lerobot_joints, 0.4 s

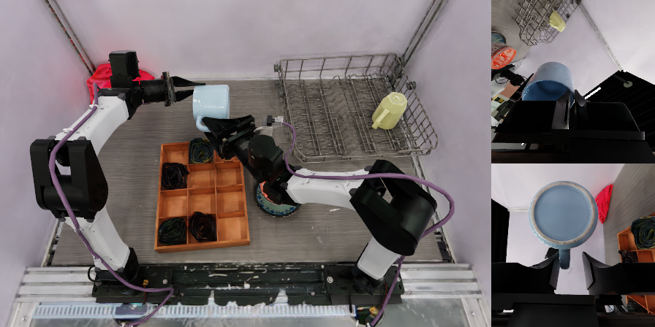R joints 50 99 52 47 16 92, 337 89 255, 83 56 -1, -3 2 -100, 44. L joints -3 108 84 -10 68 -104, 436 115 294, 28 -93 -21, 72 6 69, 5. Camera -114 -8 855, 50 1 -87, -1 -100 -2
{"right_j1.pos": 50.4, "right_j2.pos": 99.1, "right_j3.pos": 51.5, "right_j4.pos": 46.7, "right_j5.pos": 16.5, "right_j6.pos": 92.0, "right_grip.pos": 52, "left_j1.pos": -3.0, "left_j2.pos": 107.6, "left_j3.pos": 84.2, "left_j4.pos": -9.9, "left_j5.pos": 67.5, "left_j6.pos": -103.6, "left_grip.pos": 6}

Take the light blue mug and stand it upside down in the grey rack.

{"right_j1.pos": 50.4, "right_j2.pos": 99.8, "right_j3.pos": 53.5, "right_j4.pos": 47.5, "right_j5.pos": 17.5, "right_j6.pos": 92.0, "right_grip.pos": 52, "left_j1.pos": -2.6, "left_j2.pos": 107.3, "left_j3.pos": 83.7, "left_j4.pos": -9.5, "left_j5.pos": 67.1, "left_j6.pos": -104.0, "left_grip.pos": 0}
